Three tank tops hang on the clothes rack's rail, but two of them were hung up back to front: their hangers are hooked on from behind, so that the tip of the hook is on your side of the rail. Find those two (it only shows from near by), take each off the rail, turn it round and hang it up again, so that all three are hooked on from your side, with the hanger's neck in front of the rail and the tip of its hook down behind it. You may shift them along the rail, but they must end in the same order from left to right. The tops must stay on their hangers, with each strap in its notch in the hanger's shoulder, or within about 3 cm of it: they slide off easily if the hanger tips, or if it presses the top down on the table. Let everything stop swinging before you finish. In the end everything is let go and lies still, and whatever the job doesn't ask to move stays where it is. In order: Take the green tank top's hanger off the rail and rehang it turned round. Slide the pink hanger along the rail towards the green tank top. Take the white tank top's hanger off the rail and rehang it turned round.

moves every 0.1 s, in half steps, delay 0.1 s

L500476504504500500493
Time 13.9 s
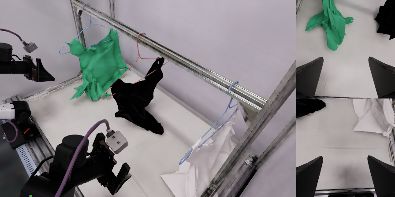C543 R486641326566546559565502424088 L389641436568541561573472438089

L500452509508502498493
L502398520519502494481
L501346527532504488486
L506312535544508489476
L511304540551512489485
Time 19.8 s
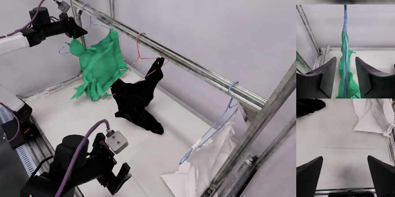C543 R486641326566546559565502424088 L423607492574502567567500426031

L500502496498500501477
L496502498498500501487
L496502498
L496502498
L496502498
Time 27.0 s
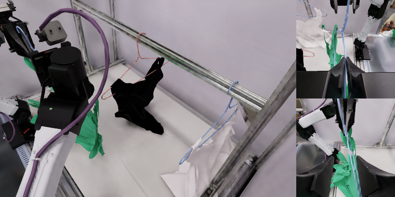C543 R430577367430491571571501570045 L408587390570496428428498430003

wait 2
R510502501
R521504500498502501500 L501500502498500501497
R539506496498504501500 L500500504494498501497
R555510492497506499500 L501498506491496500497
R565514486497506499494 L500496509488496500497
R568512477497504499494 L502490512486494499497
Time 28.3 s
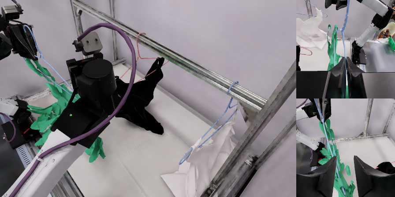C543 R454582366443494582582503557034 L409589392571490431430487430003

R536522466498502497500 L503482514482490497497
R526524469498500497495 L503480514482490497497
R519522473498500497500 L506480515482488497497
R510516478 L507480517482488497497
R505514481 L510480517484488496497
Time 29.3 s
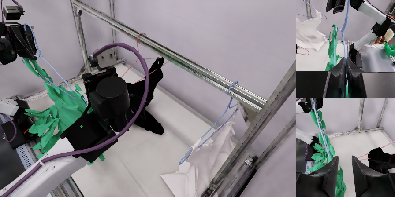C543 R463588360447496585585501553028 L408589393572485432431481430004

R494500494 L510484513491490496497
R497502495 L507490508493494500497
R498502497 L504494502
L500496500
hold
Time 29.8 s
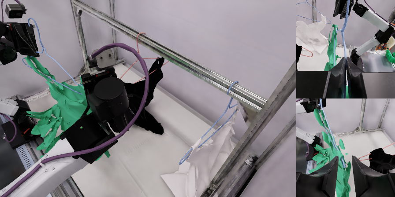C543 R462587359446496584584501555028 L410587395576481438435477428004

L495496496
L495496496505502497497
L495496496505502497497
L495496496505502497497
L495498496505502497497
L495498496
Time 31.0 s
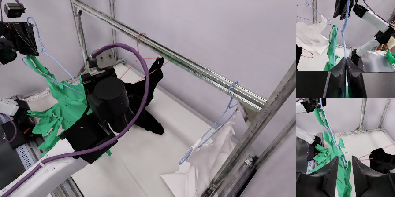C543 R462587359445496584584501555028 L410586395576480438435478427004

hold
hold
hold
hold
hold
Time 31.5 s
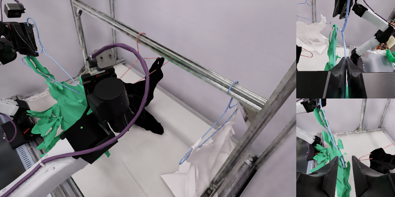C543 R462587359445496584584501555028 L410586395575481437434479428004

hold
R504518500497502499500
R506536499496504498500
R506550499496504498494
R502554499498502497494
R490540503500496496491
R483526510503490494495
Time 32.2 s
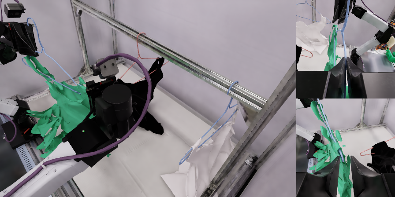C543 R463595359446498584584505554022 L410586395575481437434479428003

R473508518506482494492
R467500523504476495495
R466488529506472494494
R464480530506472494500
R461474529508472493500
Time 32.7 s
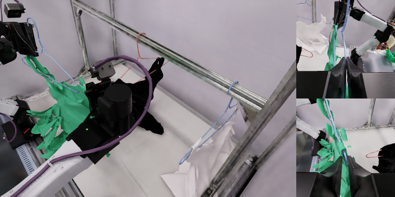C543 R458598362439499579579505561013 L410586395575481437434479428003

R454468524511474491500
R455470519513476490500
R456472516515478489500
R469474513513484490500
R475476509511488491500
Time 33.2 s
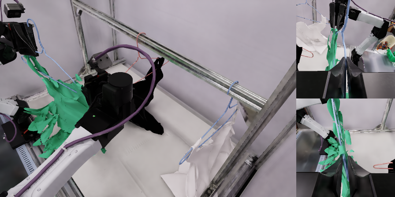C543 R452599368426499567567509574011 L410586395575481437434480427003

R487474505513494490500
R491474500514496492500
R493478500510496494500
R493478500510498494500
R492482498509498495500
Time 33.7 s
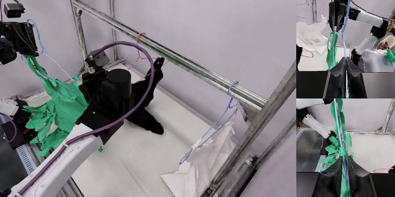C543 R450598369424499565565506576011 L410586395575481437434480427003

R493482500509498495500
R495484499507498496500
R496488498
R499492498
hold
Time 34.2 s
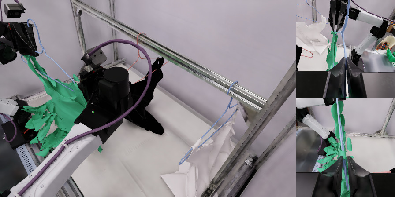C543 R450596369424498564564501576011 L410586395575481437434479427003

hold
hold
hold
hold
R502498496498500501511
R506494494498500501511
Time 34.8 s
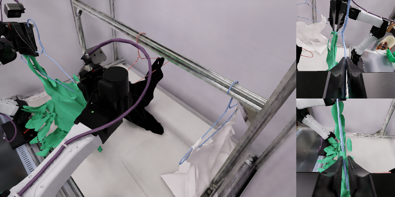C543 R450595369424498564564501576012 L410586395575481437434479428003

R506472494498500501523
R506452494498498501515
R496434500498496504519
R484430504495496507509
R465446515495492512506
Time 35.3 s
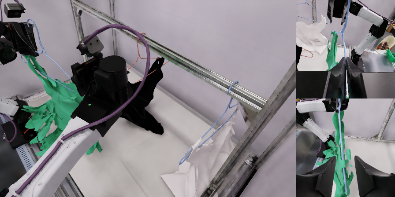C543 R449586369423497564564496577041 L410586395575481437434479428003

R449458524495490515500
R443476537497490515500
R446480547503492517500
R460486543505496513500
R472490536507500512500
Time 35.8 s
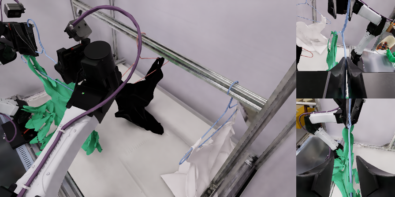C543 R438579373417492555555501584044 L410586395575481437434479428003

R493500527505504509500
R502508524501506506500
R508510518499506505500
R508512518498506504500
R507514517496506505500
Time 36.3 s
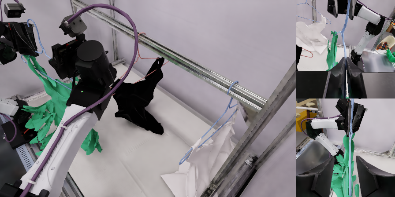C543 R435576375416488553554499584044 L410586395575481437434479428003

R507516517496506505500
R506514515496504505500
R503508510
R502502503
hold
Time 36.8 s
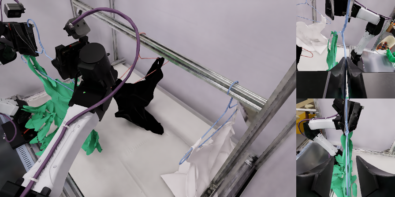C543 R436578377418487555555502583044 L410586395575481437434479428003

hold
hold
hold
hold
R481512511
R462526526
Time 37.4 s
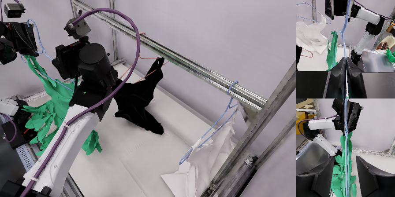C543 R436578377418487555556502583044 L410586395575481437434479428003

R449536536499500498490
R451544544499504498490
R473538541499508498485
R489530534499510498492
R501518522501508497485
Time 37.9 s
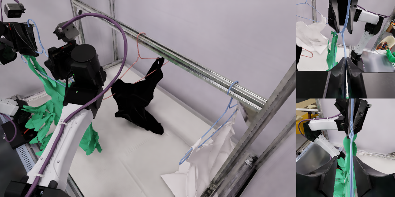C543 R426583381416486553553503585030 L410586395576481437434479428003

R503508514502506496490
R502508508502502496493
R501508506
R500508504
R500508504
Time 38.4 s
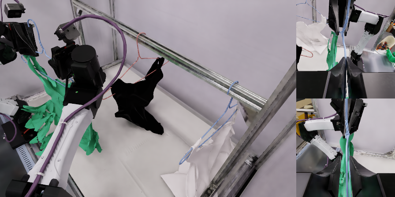C543 R426584383418486555556502583018 L410586395576481437434479428003

R500508504499500498482
R499506503499500498482
R498504501499500498490
hold
hold
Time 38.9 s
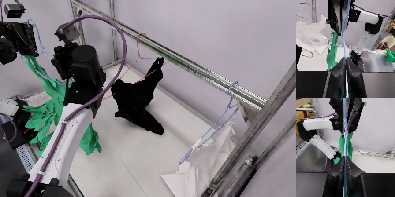C543 R427585384418487556556501583003 L410586395575481437434479428004

hold
L499498498500500500532
L500498500500500500532
L500498500500500500528
R500492496
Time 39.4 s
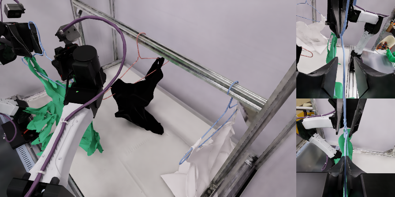C543 R426586384418489556556503583003 L410586395575481437434479428033

R499486494
R499484494507500500498
R500484493507500500498
R500484493507500500498 L500468516500494500509
R499486494 L502436531500488500509
R495486507504502500498 L509420576503466498507
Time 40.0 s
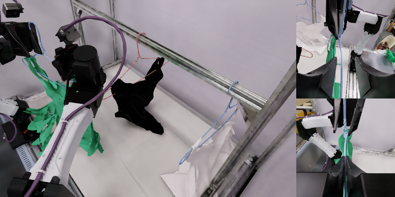C543 R426586384418488556556503583003 L409584395576480438435480427040

R491488521502504499498 L512424610508448498500
R485488543500510500498 L507452637511436503500
R481488564499516498498 L502472649512430505500
R481492584497526499498 L489490654514428508500
R482498598495532499498 L476502656512426509500
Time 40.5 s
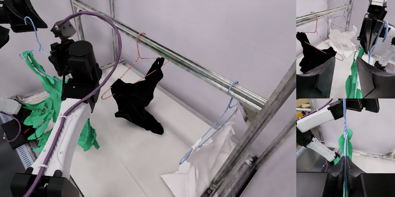C543 R422584389419487557557501582003 L410571418593481470467486407043

R485496607494538497498 L458510656513424511500
R488494615494542497498 L444514652514424513500
R492494620494544497498 L432518635513428515500
R496494622495546496498 L425520619514432517500
R504496624495548496498 L435520588512448516500
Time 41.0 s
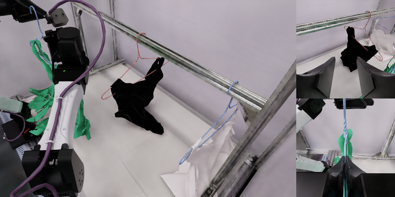C543 R416583407430489570571503571003 L401571446598488517516492402043

R509494624495548496498 L448520562509460516500
R518496621497548495498 L470514533506478510500
R525498617498548497498 L484510516504490507500
R537504608498548497498 L492504507505496504500
R543508600498550497498 L496500505506498503500
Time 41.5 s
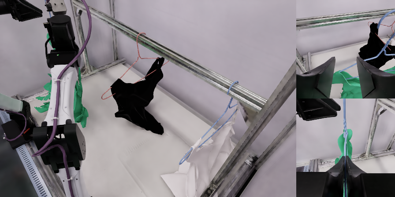C543 R415583431450492586586504550003 L393573456593493537537495407043

R552512583498552497498 L497498502506500503500
R560512569500556496498 L497496502506500503500
R576512544501562497498 L498496501505500501500
R588508526502568496498 L499496498
R598502511503572498498 L500498496
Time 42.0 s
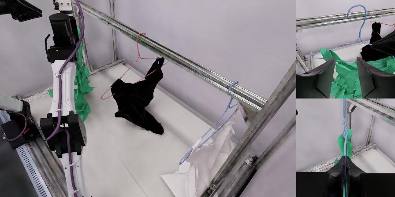C543 R423587446479495598598503521003 L393574456592494538538497407043

R602496501505574497498
R605478491510572497498
R604470484512570498498
R598474483511566499498
R593482481508562498498
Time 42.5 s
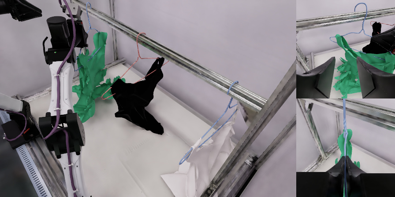C543 R439591447520497598598501480003 L393573456592493538538498407043

R580486482506556499498
R569488484505550497498 L501504502
R554488485504540500498 L501504502
R542490485504532500498 L499504503
R528488489504520500498 L501504502
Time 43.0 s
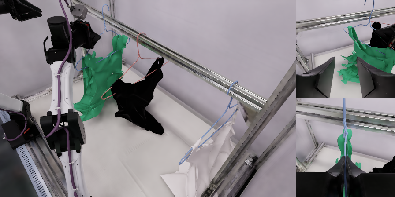C543 R452591444549496587587500451003 L393573456593493537537499407043

R517490493502512499498 L501504502
R508490498
R503490501
R501494502
R499494503
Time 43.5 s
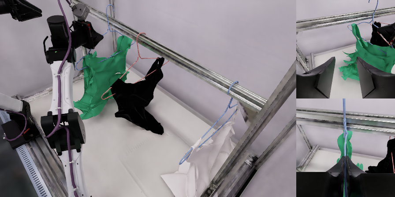C543 R455590443556495583583501444003 L393573456593493537537499407043

R498496504
hold
hold
hold
hold
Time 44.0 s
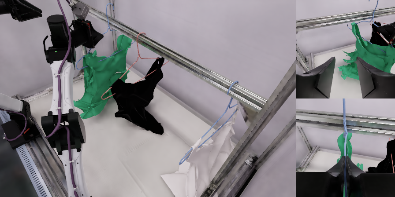C543 R455589443556494583583500444003 L393573456593493537537498407043

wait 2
R503506501
R505510501498502504498
R510518501496506505498
R516524500494510506498
R515532498494510506498
R516536496495512507498
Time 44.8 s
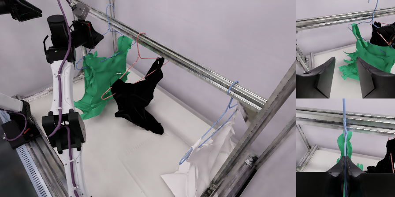C543 R455591443557496582582499443003 L393573456592493538537498407043

R514538497497510506498
R513540495501510506498
R513534495508508502498
R516516488517510502498
R518502483523512500498
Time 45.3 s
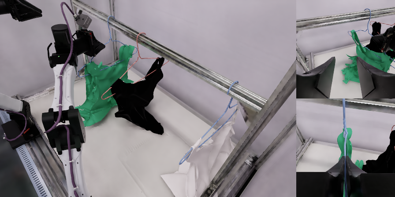C543 R455602446559500581580496441004 L393573456592493538538498407043

R516512484519512496498
R513510483512512498498
R512506481504510500498
R511504480498510501498
R511504480496508500498
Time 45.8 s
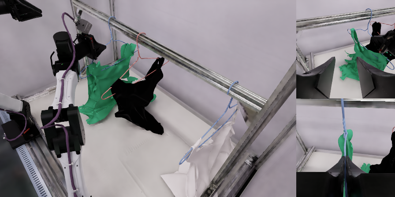C543 R456603446561491579579502439003 L393573456592493538538498407043

R510504481497508499498
R508504482497506499498
R508504482496506500498
R507504484496506500498
R505504488
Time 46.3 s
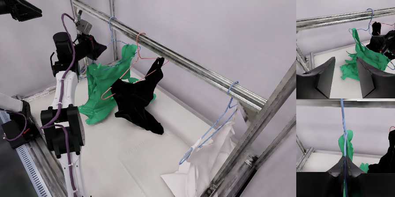C543 R457603445563490577578502437003 L393573456592493538538498407043

R504506491
R502506492
R501506497
R498508501
R498508504
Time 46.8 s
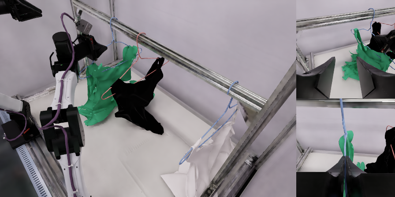C543 R458603444564491576577502436003 L393573456592493538538498407043

R498508504
R498508504
R498508504
R498508504
R498506504
R498506504
R498506504
R498506504
R498506504
R498506504
R496498505498498501498
R493490508500496500498
R484488521503494501498
R477488532508494502498
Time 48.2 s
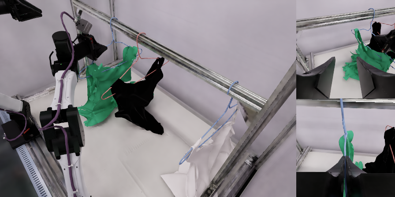C543 R458603443564492576576500436003 L393573456592493538538498407043

R465488548512492505498
R458488556516490504498
R460490555516490504498
R466494549516490504498
R475498537514490504498
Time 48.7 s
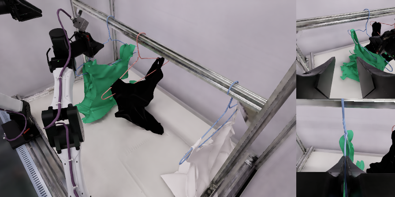C543 R453603449564492577577501436003 L393573456592493538538498407043

R482502529514490504498
R485500522511490503538
R487500521511492503538
R487500521511492503531
R490500522511492503500
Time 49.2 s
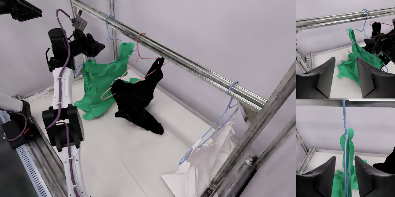C543 R451603451563492577577502437039 L393573456592493538538498407043

R492500523511492503500
R494500522511492503500
R495498519510494501500
R493484504511496503504
R489472488511498503500
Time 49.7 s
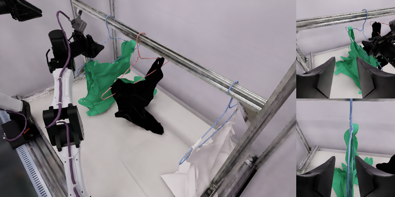C543 R449605453561492579579502439040 L393573456592493538538498407043

R472458456508500502500
R453448430507500500500
R470434407
R501402389511506503500
R564384362512510505500 L511500499
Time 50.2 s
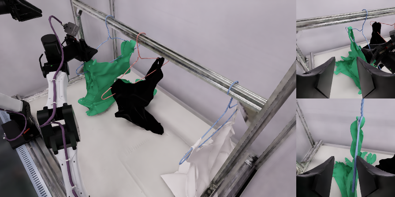C543 R440608449557493582582500443044 L393573456592493538538498407043

R608386342512514505500 L523500496
R638408331506516503500 L554502485
R650420336506516503500 L577502477
R649440346505516504500 L598502462504490502500
R638466354499510503500 L603504459505480504500
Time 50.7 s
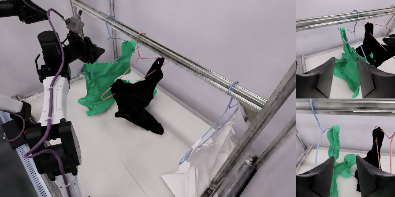C543 R459592422562491578578504438044 L404575452595494530530494405043

R630486361494506501500 L603508455506470506500
R627494363491504500500 L596508459507460505500
R624494362489504501500 L591510466508452502500
R619498361489502501500 L590512472508448502500
R612504362487500501500 L592514471507446500500
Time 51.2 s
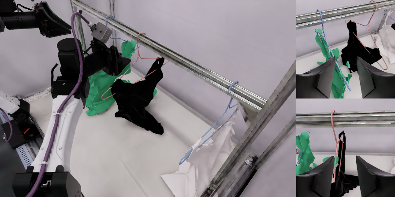C543 R486586395568492573573506432044 L431580431597500526526496404043

R608514362487498501500 L592512468507446496500
R600518365485496502500 L593512461505448493500
R594522366486494503500 L593512454504450491500
R582524366486492503500 L592514452503452489500
R573526366487490505500 L593514449500454488500
